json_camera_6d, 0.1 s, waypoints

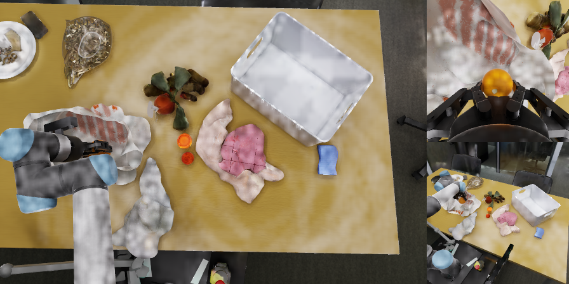R -362 31 938, 30 9 95, 93 -24 -27, 66. Camera 1050, 1 -17 -99
{"arm": {"position": [-0.362, 0.031, 0.938], "rotation": [-0.207, -0.965, 0.160, 0.932, -0.244, -0.269], "gripper": 0.066}}

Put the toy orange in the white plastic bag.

{"arm": {"position": [-0.348, 0.038, 0.980], "rotation": [-0.205, -0.964, 0.169, 0.932, -0.245, -0.267], "gripper": 0.027}}
